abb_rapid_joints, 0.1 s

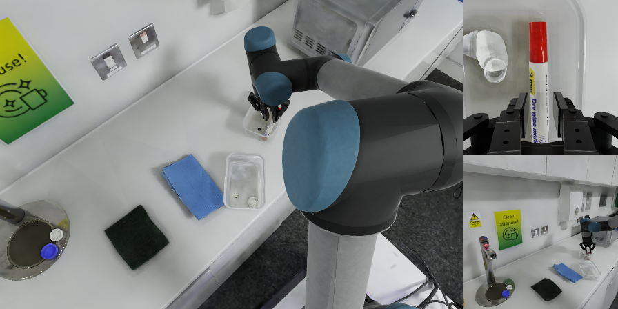R joints -210 -57 93 -118 -100 36, 582 -227 51, -20 -10 -98, -88 -42 22, 22. Camera 229 211 832, 37 -29 -88, -63 -78 -1
MoveAbsJ [-209.6,-56.6,92.5,-118.5,-100.3,35.9], vmax, fine, tool0;
g_MoveTo 21.9;

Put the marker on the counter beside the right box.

MoveAbsJ [-209.6,-56.2,92.3,-118.2,-100.6,36.0], vmax, fine, tool0;
g_MoveTo 22.0;
